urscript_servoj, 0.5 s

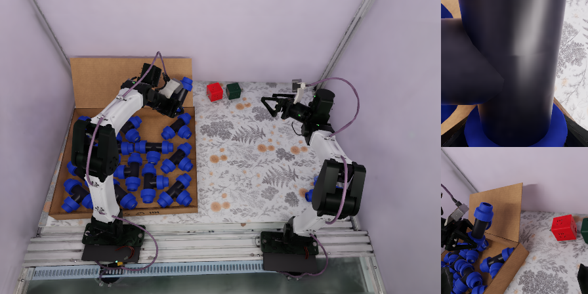R joints -5 92 62 13 -58 16, 441 -206 270, 59 79 -17, 63 -58 -51, 92. L joints -13 111 93 -42 23 13, 454 138 158, 36 -48 -80, -56 -80 22, 55. Camera -182 3 989, 50 -5 -87, 3 -100 7
servoj([-0.0947, 1.6111, 1.0787, 0.2281, -1.0104, 0.2860]) # right
rq_move(2) # right
servoj([-0.2241, 1.9316, 1.6172, -0.7271, 0.3941, 0.2193]) # left
rq_move(105) # left

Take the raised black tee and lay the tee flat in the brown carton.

servoj([-0.0947, 1.6004, 1.0787, 0.2209, -1.0096, 0.2826]) # right
rq_move(0) # right
servoj([-0.1697, 2.0756, 1.8490, -1.2037, 0.1144, 0.4215]) # left
rq_move(146) # left
